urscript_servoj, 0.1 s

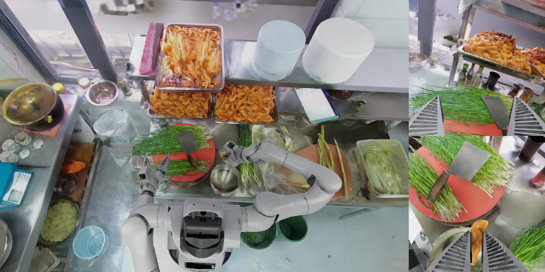R joints 0 -78 -81 -141 94 -59 -20, 408 -124 279, 30 33 -90, 79 -61 4, 18. L joints 141 -16 -10 -167 -17 32 -12, 355 251 371, 93 -3 -38, 9 -95 30, 119. Camera -145 6 1602, 46 0 -89, 4 -100 2
servoj([0.0054, -1.3664, -1.4189, -2.4638, 1.6440, -1.0268, -0.3405]) # right
rq_move(216) # right
servoj([2.4575, -0.2846, -0.1819, -2.9166, -0.2960, 0.5562, -0.2080]) # left
rq_move(2) # left

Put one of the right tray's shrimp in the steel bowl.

servoj([-0.0570, -1.3722, -1.4687, -2.5099, 1.7012, -0.9735, -0.4845]) # right
rq_move(218) # right
